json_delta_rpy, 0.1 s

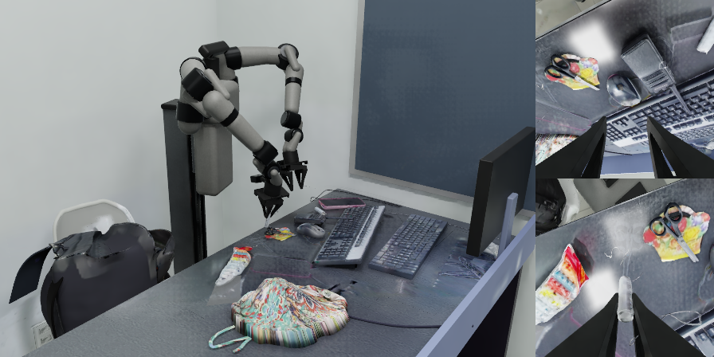R 282 -211 126, -20 13 -97, 61 79 -2, 13. L 308 20 145, 28 -24 -93, 66 76 1, 39. Camera 833 -1713 839, -32 88 -34, 94 35 0

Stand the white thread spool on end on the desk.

{"right": {"position": {"x": -3.1, "y": -9.1, "z": -10.6}, "rotation": {"roll": -2.9, "pitch": -3.2, "yaw": 0.0}, "grip": 0.00}, "left": {"position": {"x": 7.2, "y": 25.8, "z": -2.0}, "rotation": {"roll": 2.8, "pitch": 3.4, "yaw": -0.3}, "grip": 0.45}}
